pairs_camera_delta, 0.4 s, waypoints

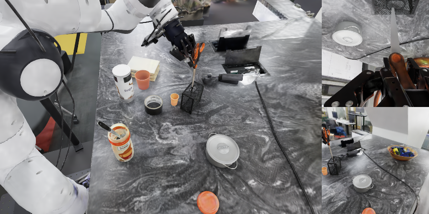R 124 -174 713, 58 77 28, 58 -63 52, 31. Camera 697, 0 -63 -78

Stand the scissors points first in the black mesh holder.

position x=+8 y=+41 z=+51 rotation rx=+0.5 ry=-0.1 rz=-0.6 grip=-31
